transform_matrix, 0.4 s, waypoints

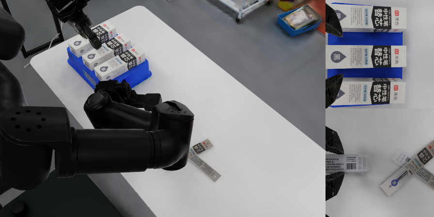R 342 -106 50, 16 -21 -96, -80 -60 0, 34. L 444 261 162, 25 -1 -97, -4 -100 0, 69. Camera -43 -610 1064, 42 43 -80, 72 -69 1
right matrix: 0.579 -0.799 0.161 0.342 -0.771 -0.601 -0.210 -0.106 0.264 -0.003 -0.964 0.050; gripper: 0.034
left matrix: 0.966 -0.037 0.254 0.444 -0.036 -0.999 -0.007 0.261 0.254 -0.002 -0.967 0.162; gripper: 0.069

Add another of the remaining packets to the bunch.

right matrix: 0.533 -0.834 0.141 0.331 -0.803 -0.551 -0.225 -0.098 0.266 0.007 -0.964 0.023; gripper: 0.028
left matrix: 0.966 -0.037 0.255 0.444 -0.037 -0.999 -0.007 0.261 0.255 -0.002 -0.967 0.162
